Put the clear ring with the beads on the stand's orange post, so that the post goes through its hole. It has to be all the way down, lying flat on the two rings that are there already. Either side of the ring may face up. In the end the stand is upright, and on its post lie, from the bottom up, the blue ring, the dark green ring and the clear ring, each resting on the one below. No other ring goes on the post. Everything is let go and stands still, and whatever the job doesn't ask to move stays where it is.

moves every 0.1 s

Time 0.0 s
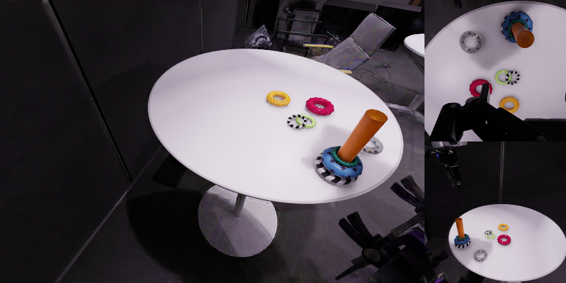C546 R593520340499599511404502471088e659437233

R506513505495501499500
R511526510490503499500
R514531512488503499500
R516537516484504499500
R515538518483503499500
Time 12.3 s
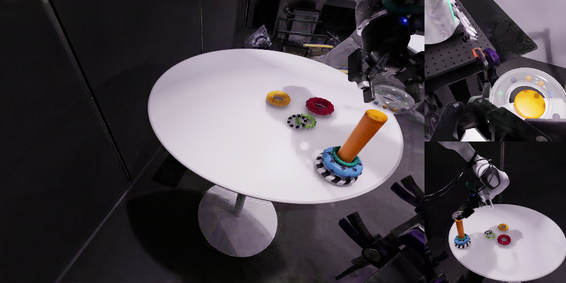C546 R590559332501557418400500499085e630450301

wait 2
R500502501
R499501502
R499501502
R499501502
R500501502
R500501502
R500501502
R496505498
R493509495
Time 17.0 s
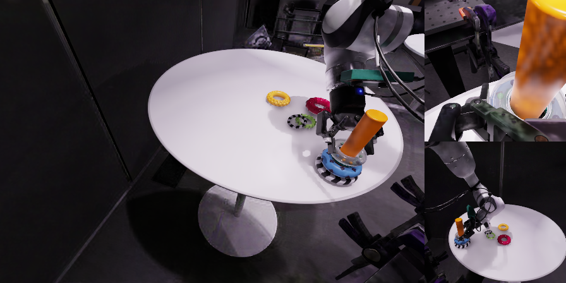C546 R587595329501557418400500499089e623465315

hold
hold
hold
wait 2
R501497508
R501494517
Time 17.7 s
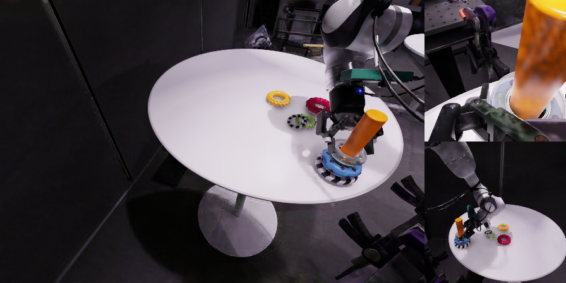C546 R587594330501556417400500499089e623465315

R501486530
R503479540
R504473542
R504470541
R503480529501500497500
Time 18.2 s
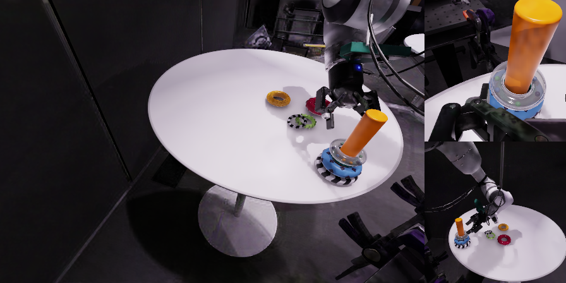C546 R587586341500556417400497499089e625467317

R503490517501500496500
R502499507501500496500
R502503502500500496500
R503504501500500496500
R502503501501500496500
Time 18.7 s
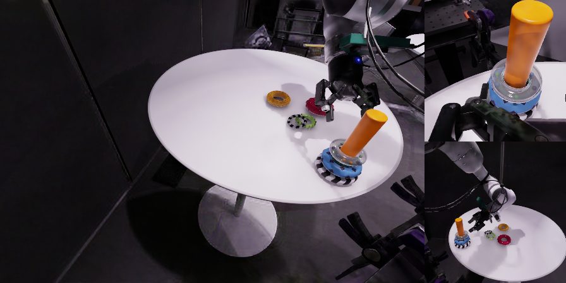C546 R587583345500556417400498499089e625468318

R502501501501500497500
hold
hold
hold
hold
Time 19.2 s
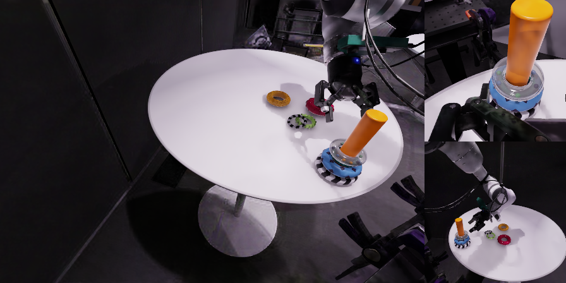C546 R587584345501557418400501499089e624468318

hold
hold
hold
hold
hold
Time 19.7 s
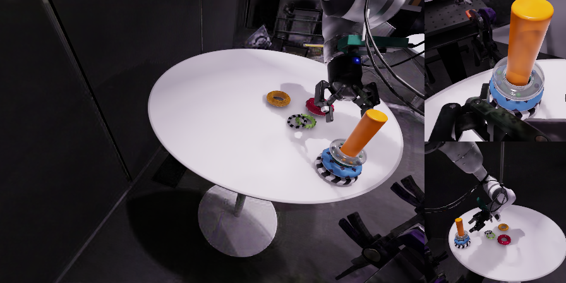C546 R587584345501557418400501499089e624468318

hold
hold
hold
hold
hold
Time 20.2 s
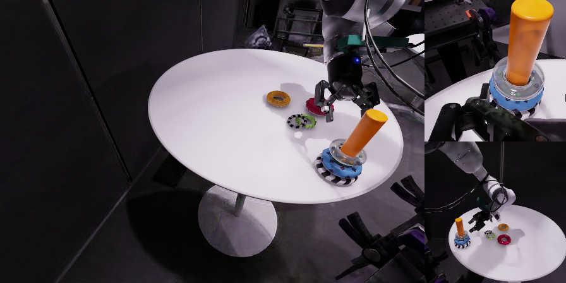C546 R587584345501557418400501499089e624468318

hold
hold
hold
hold
hold
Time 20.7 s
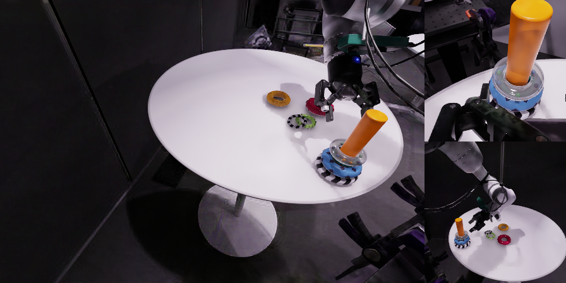C546 R587583346501557418400501499089e624468318

done
